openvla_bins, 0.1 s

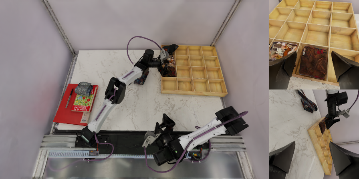R 142 172 818, -41 -71 58, 34 -71 -62, 83. L 245 -162 1044, 98 -3 17, 11 87 -48, 84. Camera 955, -3 -49 -87

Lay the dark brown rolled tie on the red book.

128 128 128 128 128 128 254 128 129 130 128 128 128 254
